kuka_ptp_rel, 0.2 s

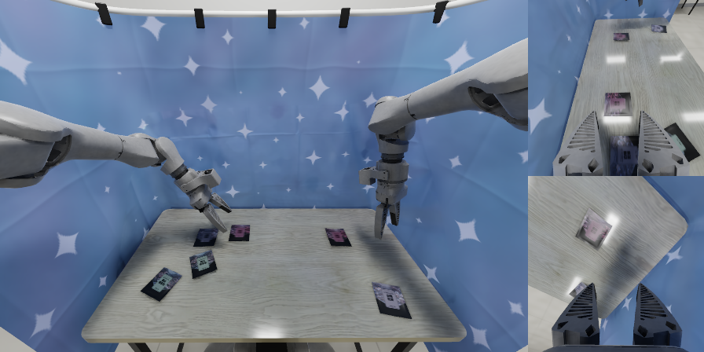R joints 44 -28 -149 -65 74 -67 53, 357 -396 114, -20 -14 -97, 56 -83 0, 97. L joints -28 41 132 -61 -59 -6 -60, 446 166 76, 1 -53 -85, -100 0 -1, 96. Base. Camera -120 23 597, 87 -1 -50, -1 -100 0

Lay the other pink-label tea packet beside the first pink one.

R: GRIP(97.9)
L: PTP_REL {A1 3.21, A2 -1.54, A3 -3.42, A4 2.12, A5 -0.58, A6 -0.56, A7 -0.01}
L: GRIP(97.2)
